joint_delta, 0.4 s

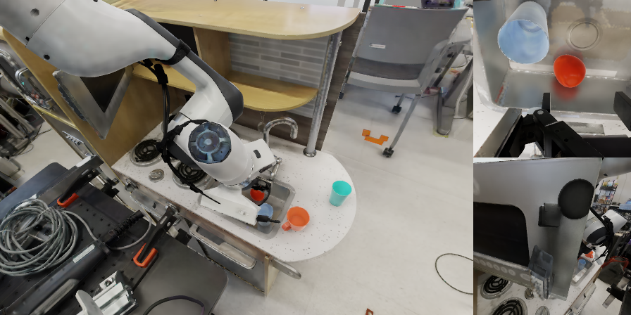R joints 15 66 -28 -101 112 153 -110, 598 -168 30, 38 5 -92, -17 99 -1, 69. Camera 287 -381 602, 50 41 -76, 55 -83 -9

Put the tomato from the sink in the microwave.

R498522502528507510517501
